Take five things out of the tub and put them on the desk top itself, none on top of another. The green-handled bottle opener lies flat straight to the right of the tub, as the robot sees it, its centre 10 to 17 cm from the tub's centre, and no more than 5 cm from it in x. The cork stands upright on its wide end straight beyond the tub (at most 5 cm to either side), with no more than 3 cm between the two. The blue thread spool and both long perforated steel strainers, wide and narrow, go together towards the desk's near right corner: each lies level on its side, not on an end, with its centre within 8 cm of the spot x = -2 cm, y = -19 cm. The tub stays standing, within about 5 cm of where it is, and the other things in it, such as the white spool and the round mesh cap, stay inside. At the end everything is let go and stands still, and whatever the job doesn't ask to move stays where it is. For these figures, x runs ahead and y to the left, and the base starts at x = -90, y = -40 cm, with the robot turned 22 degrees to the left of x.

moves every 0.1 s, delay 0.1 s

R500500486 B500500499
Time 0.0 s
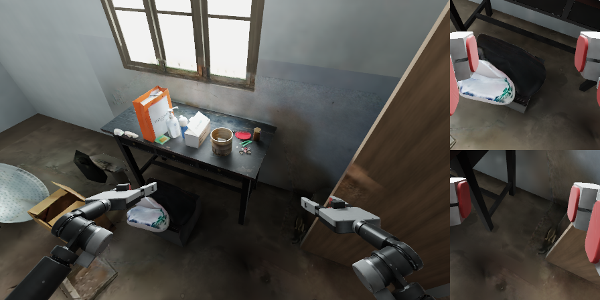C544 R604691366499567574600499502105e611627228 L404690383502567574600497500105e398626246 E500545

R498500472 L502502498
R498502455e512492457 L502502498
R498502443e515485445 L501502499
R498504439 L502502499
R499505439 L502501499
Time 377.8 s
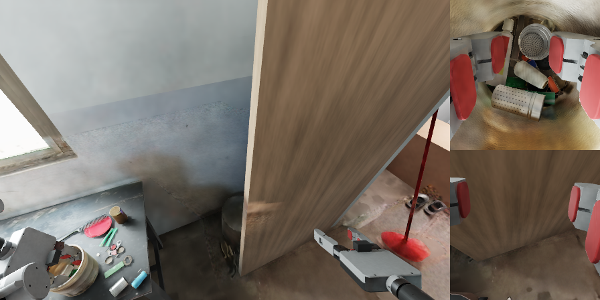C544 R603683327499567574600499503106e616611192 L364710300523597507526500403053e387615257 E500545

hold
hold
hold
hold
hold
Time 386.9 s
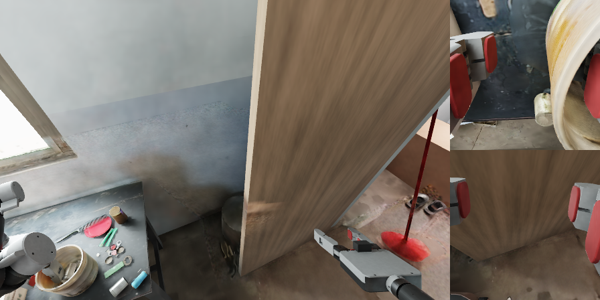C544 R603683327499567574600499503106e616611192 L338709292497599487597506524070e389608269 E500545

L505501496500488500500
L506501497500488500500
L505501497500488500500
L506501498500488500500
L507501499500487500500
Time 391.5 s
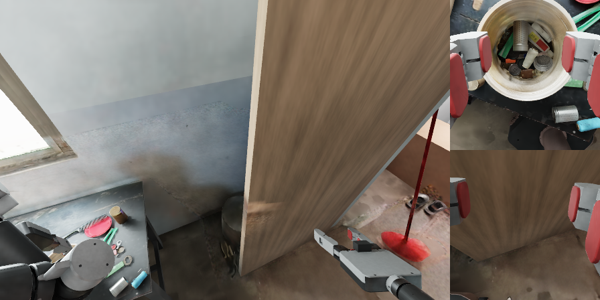C544 R603683327499567574600499503106e616611192 L359678299483597517572500569081e427607267 E500545

hold
hold
hold
hold
hold
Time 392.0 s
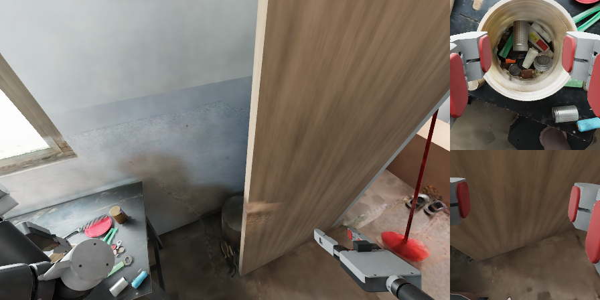C544 R603683327499567574600499503106e616611192 L359678299483597517572500569081e427607267 E500545

hold
hold
hold
hold
hold
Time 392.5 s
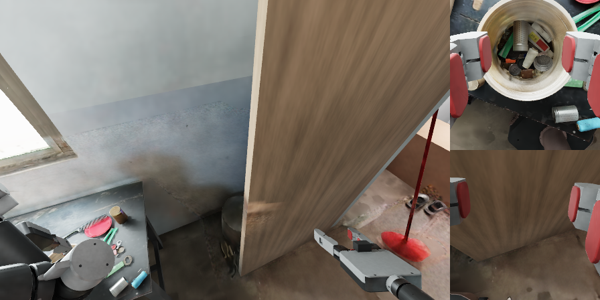C544 R603683327499567574600499503106e616611192 L359678299483597517572500569081e427607267 E500545

hold
hold
hold
hold
hold
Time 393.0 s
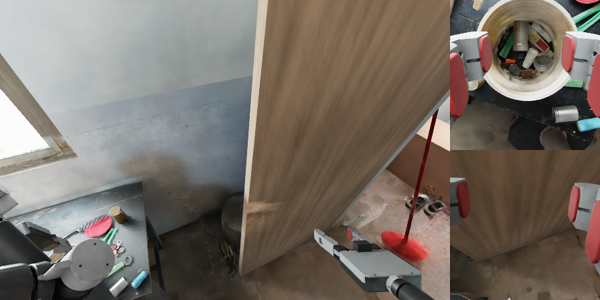C544 R603683327499567574600499503106e616611192 L359678299483597517572500569080e427607267 E500545

hold
hold
hold
hold
hold
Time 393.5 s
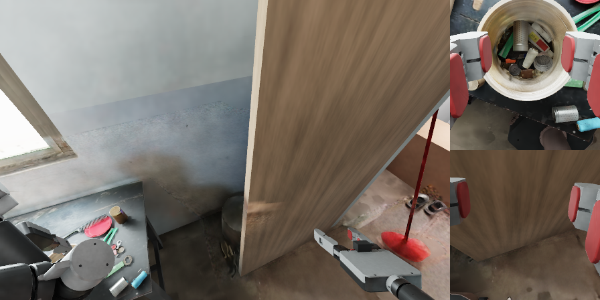C544 R603683327499567574600499503106e616611192 L359678299483597517572500569080e427607267 E500545

hold
hold
hold
hold
hold
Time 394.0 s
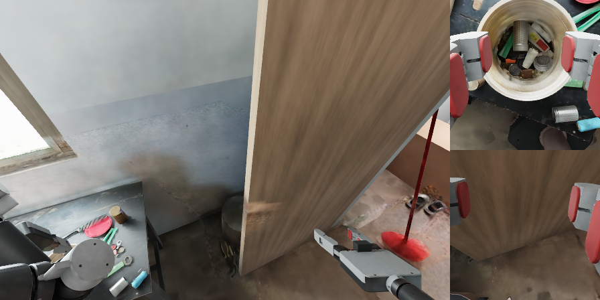C544 R603683327499567574600499503106e616611192 L359678299483597517572500569080e427607267 E500545

hold
hold
hold
hold
hold
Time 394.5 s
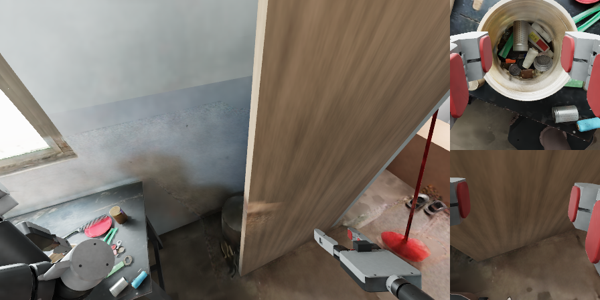C544 R603683327499567574600499503106e616611192 L359678299483597517572500569080e427607267 E500545

hold
hold
hold
hold
hold
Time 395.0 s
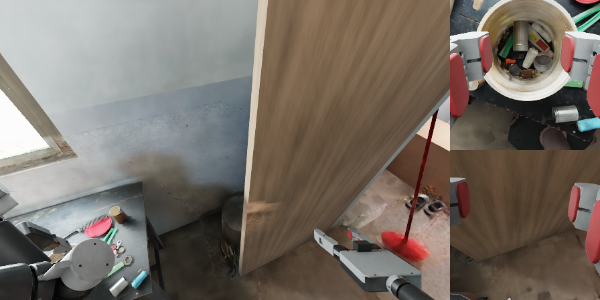C544 R603683327499567574600499503106e616611192 L359678299483597517572500569080e427607267 E500545

hold
hold
hold
hold
hold
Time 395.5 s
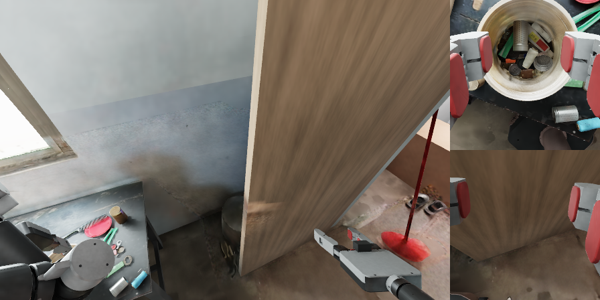C544 R603683327499567574600499503106e616611192 L359678299483597517572500569080e427607267 E500545

hold
hold
L497503501498497503482
L495507502496494506483
L496509502496493506480
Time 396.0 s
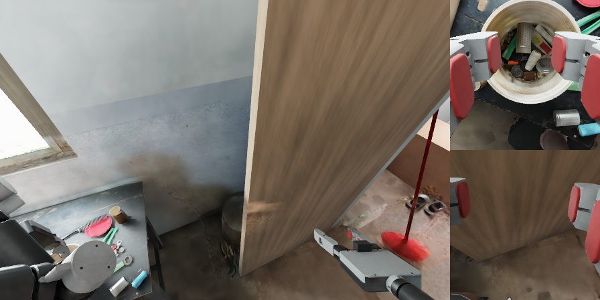C544 R603683327499567574600499503106e616611192 L358679299480597515569504572059e428607266 E500545

L498509502496494505484
L498515501497497503500e498511486
L499522501e491517482
L498529499
L500534498
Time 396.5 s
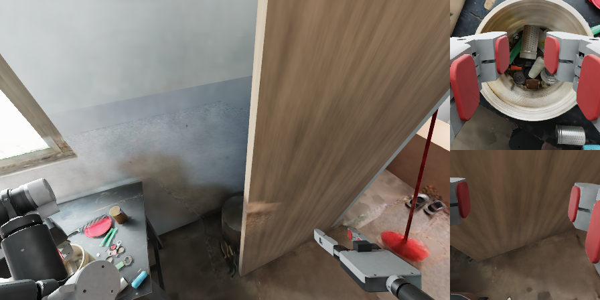C544 R603683327499567574600499503106e616611192 L356687301473596509564511576042e430610260 E500545

L500532498
L499529498e486516479
L498524498e482516481
L495520498
L496518500500500499500
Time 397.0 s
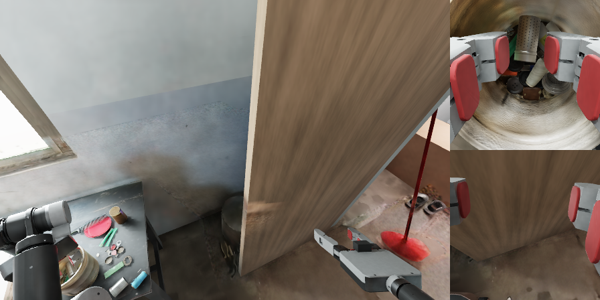C544 R603683327499567574600499503106e616611192 L355703301473596508564511576043e426616251 E500545

L496518500
L497510499e488506493
L499502499e492504495
hold
hold
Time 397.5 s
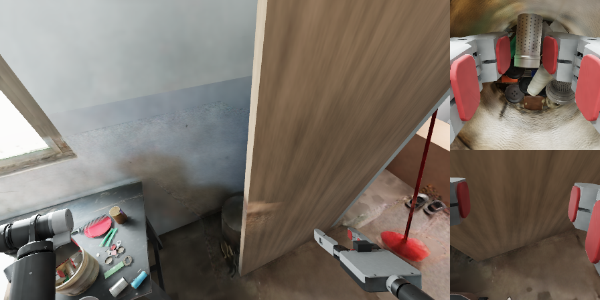C544 R603683327499567574600499503106e616611192 L354709301474596508563511577041e422619248 E500545

hold
hold
hold
L500502500
L500505500500500499500
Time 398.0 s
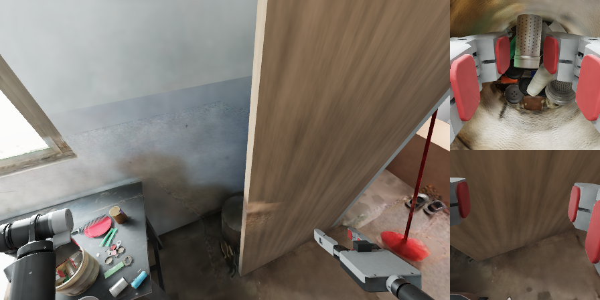C544 R603683327499567574600499503106e616611192 L354709301474596508564511576040e422619248 E500545

L500506500
L499506500
L500506499499499499500e488505495
L500506500e485505495
L498505501500501499500
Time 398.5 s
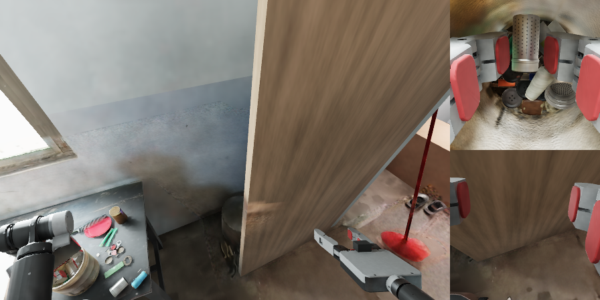C544 R603683327499567574600499503106e616611192 L354712301475597508563510577042e419620247 E500545

L500505500
L500503499500500500491
L500501499500500500491
L500500500500500500505
L500500500500499500505
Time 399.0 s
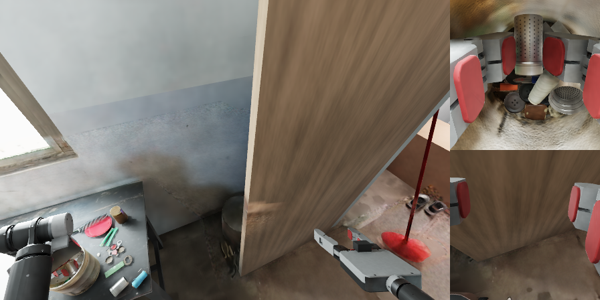C544 R603683327499567574600499503106e616611192 L354713301476597508564509576029e417620246 E500545

hold
hold
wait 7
L501497500
L501494500
L502492499
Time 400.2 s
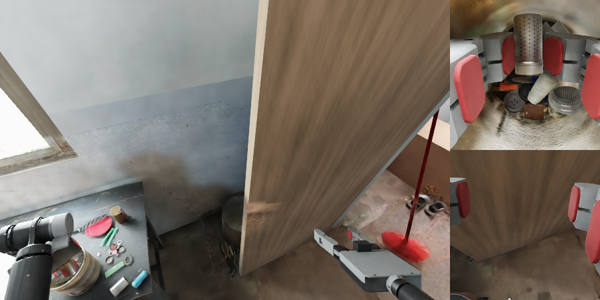C544 R603683327499567574600499503106e616611192 L354713301476597508563509577031e417620246 E500545

L502491499499501499500
L502491500e492501502
L501490500499500499500e492501501
L500494499
L500498501
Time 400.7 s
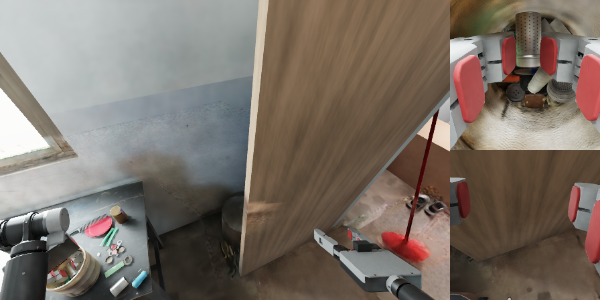C544 R603683327499567574600499503106e616611192 L355709300478597506564510577029e415621247 E500545

hold
hold
hold
hold
hold
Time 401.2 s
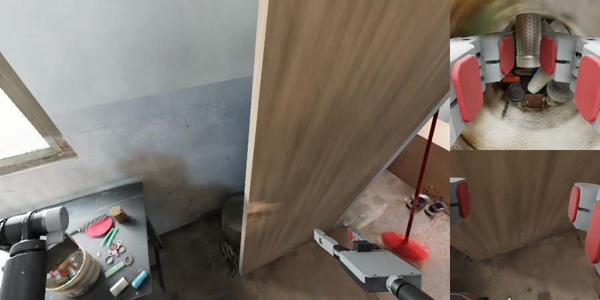C544 R603683327499567574600499503106e616611192 L355708300478597506563510577032e415620247 E500545

hold
hold
hold
hold
hold
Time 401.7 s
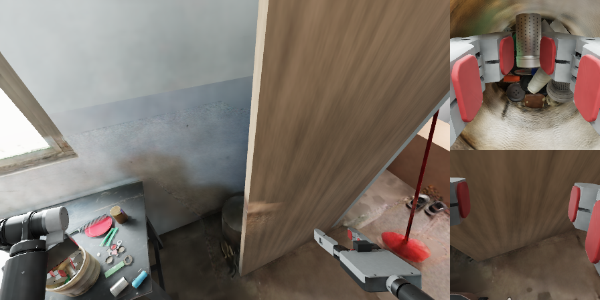C544 R603683327499567574600499503106e616611192 L355708300478597506563510577033e415620247 E500545

hold
hold
hold
hold
hold
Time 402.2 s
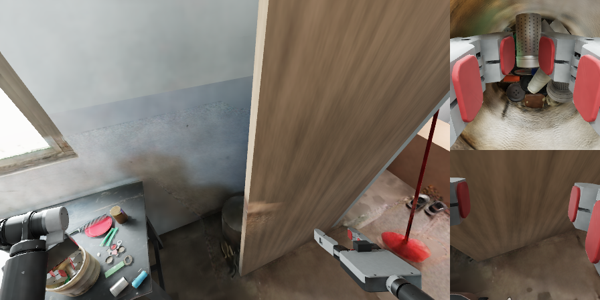C544 R603683327499567574600499503106e616611192 L355708300478597506563510577032e415620247 E500545

hold
hold
hold
hold
hold
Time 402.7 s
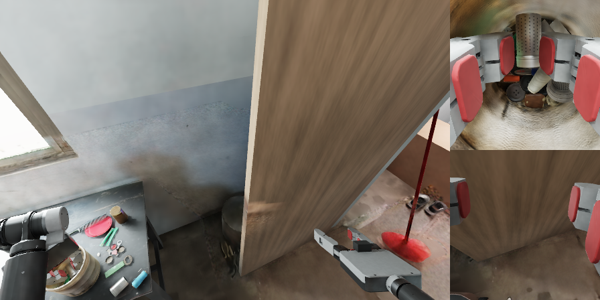C544 R603683327499567574600499503106e616611192 L355708300478597506563510577032e415620247 E500545

hold
hold
hold
hold
hold
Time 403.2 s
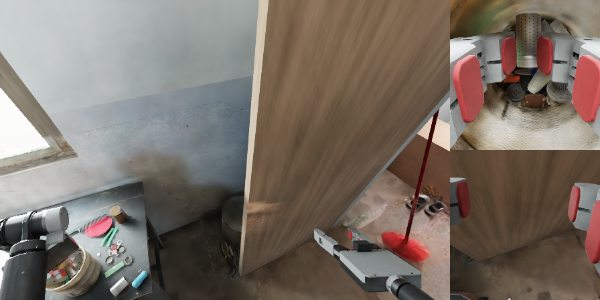C544 R603683327499567574600499503106e616611192 L355708300478597506563510577029e415620247 E500545

hold
hold
hold
hold
hold
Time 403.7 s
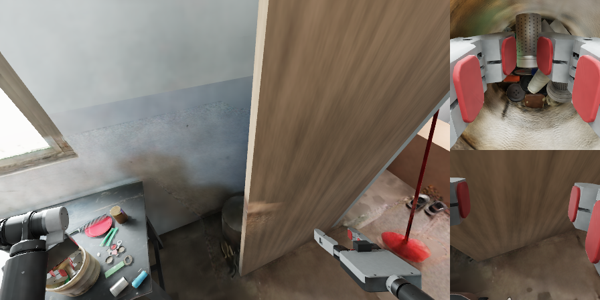C544 R603683327499567574600499503106e616611192 L355708300478597506563510577027e415620247 E500545

hold
hold
hold
hold
hold
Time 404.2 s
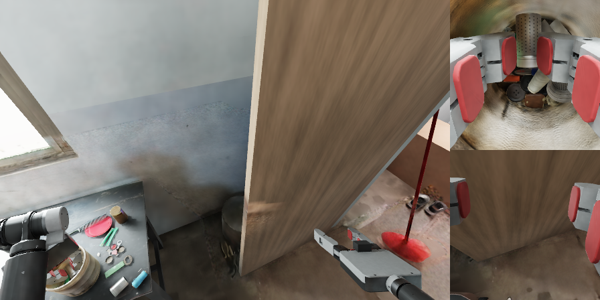C544 R603683327499567574600499503106e616611192 L355708300478597506563510577027e415620247 E500545

hold
hold
hold
hold
hold
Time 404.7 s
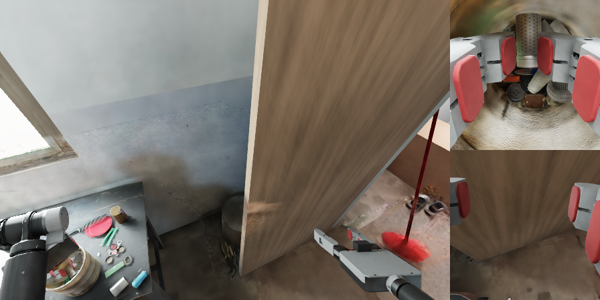C544 R603683327499567574600499503106e616611192 L355708300478597506563510577027e415620247 E500545

L499500500500500500505
hold
hold
hold
hold
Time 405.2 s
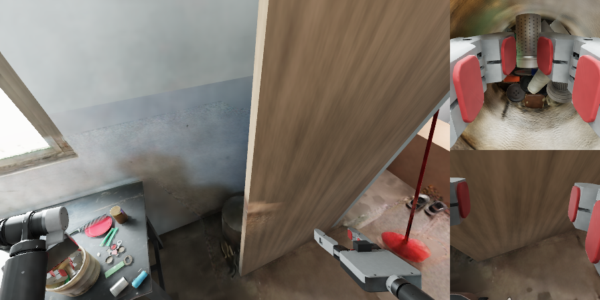C544 R603683327499567574600499503106e616611192 L355708300478597506564510577028e415620247 E500545

hold
hold
hold
hold
hold
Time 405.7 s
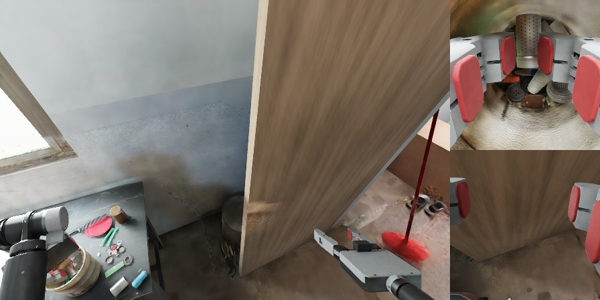C544 R603683327499567574600499503106e616611192 L355708300478597506564510577028e415620247 E500545

hold
hold
hold
hold
hold
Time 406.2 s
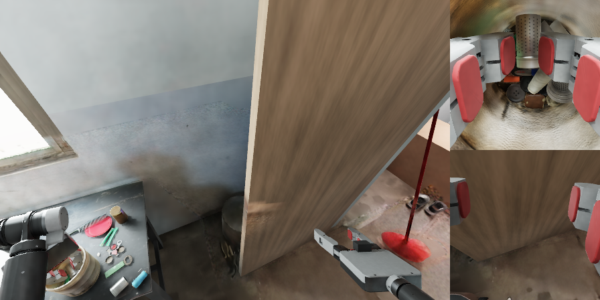C544 R603683327499567574600499503106e616611192 L355708300478597506564510577029e415620247 E500545

hold
hold
hold
hold
hold
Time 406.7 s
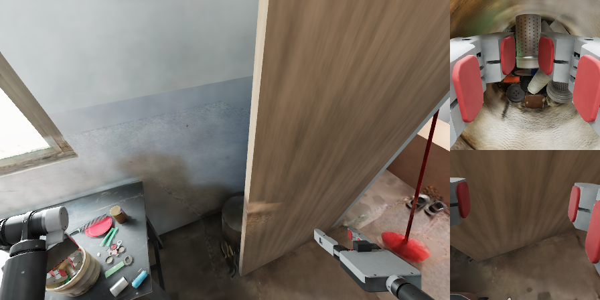C544 R603683327499567574600499503106e616611192 L355708300478597506564510577028e415620247 E500545

hold
hold
hold
hold
hold
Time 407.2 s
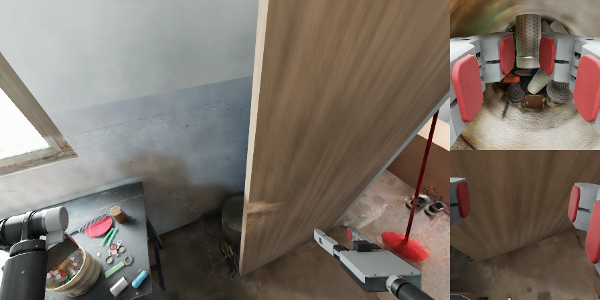C544 R603683327499567574600499503106e616611192 L355708300478597506564510577030e415620247 E500545

hold
hold
hold
hold
hold
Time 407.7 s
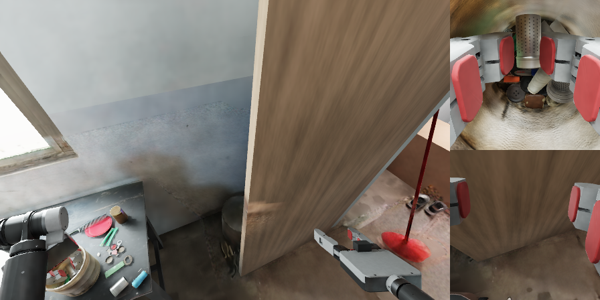C544 R603683327499567574600499503106e616611192 L355708300478597506564510577032e415620247 E500545

hold
hold
hold
hold
hold
